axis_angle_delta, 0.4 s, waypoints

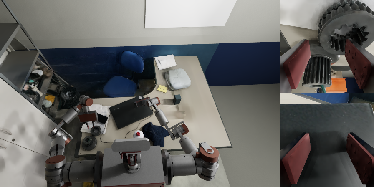R 722 -71 37, 59 24 -77, 37 -93 -1, 42. L 441 387 81, -45 -4 -89, 8 -100 0, 41. Camera -149 -21 1428, 57 -4 -82, -6 -100 1

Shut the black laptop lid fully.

right position: -0.9 0.3 1.8; rotation: 0.11 0.98 0.14 1.0; gripper: 4.1
left position: 0.0 0.0 0.0
